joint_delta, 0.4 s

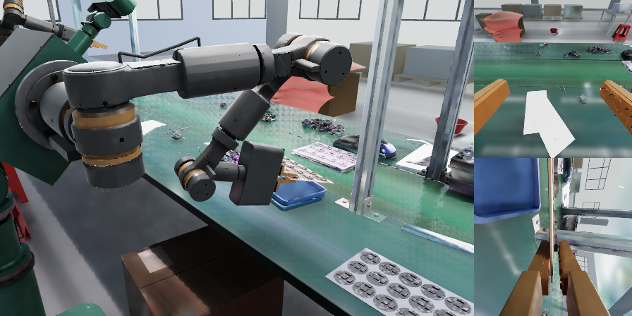R joints 49 75 95 133 -2 -114 -98, 437 -367 107, 94 -18 -29, 28 -4 96, 6. L joints -128 -5 13 -143 90 -91 132, 321 495 366, 93 -1 -36, 0 -100 1, 72. Camera -172 -891 479, 59 71 -38, 77 -64 0

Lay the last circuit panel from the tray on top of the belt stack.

R658451566432500731388494
